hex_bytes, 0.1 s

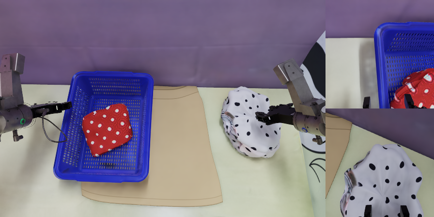R 298 675 297, -21 86 47, 92 0 40, 40. L -301 678 319, 26 80 54, 96 -27 -5, 48. Camera 831, 0 91 42, 100 0 0

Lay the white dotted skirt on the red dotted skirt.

7F080E8887F88087D769F8008008008008008004BB
